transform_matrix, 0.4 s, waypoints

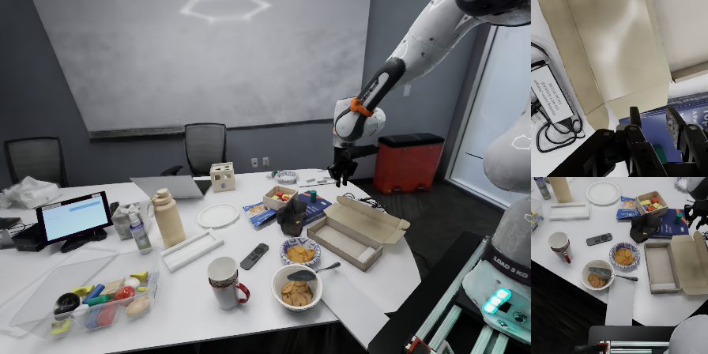R 526 -114 199, -1 0 -100, 22 97 0, 30. Camera 12 584 626, 77 -48 -41, -56 -83 -7
matrix: -0.974 0.225 -0.010 0.526 0.225 0.974 0.002 -0.114 0.010 0.000 -1.000 0.199; gripper: 0.030

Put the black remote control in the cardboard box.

matrix: -0.809 0.588 0.002 0.547 0.588 0.809 -0.005 0.064 -0.005 -0.003 -1.000 0.201; gripper: 0.044
